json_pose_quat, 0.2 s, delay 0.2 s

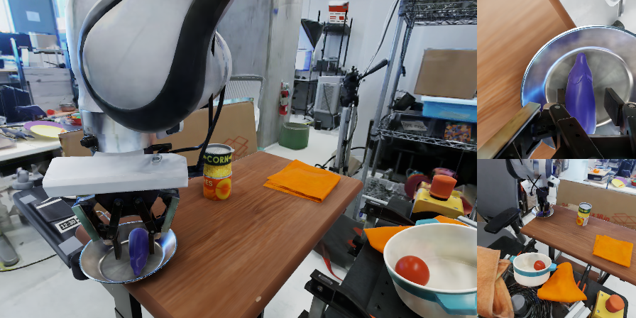R 586 269 21, 0 0 -100, 54 84 0, 44. Camera 261 417 303, 60 -71 -36, -75 -66 5
{"arm": {"position": [0.586, 0.269, 0.021], "rotation": [0.001, -0.282, -0.960, -0.001], "gripper": 0.044}}

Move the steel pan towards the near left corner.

{"arm": {"position": [0.583, 0.268, 0.024], "rotation": [0.004, -0.281, -0.960, 0.000]}}
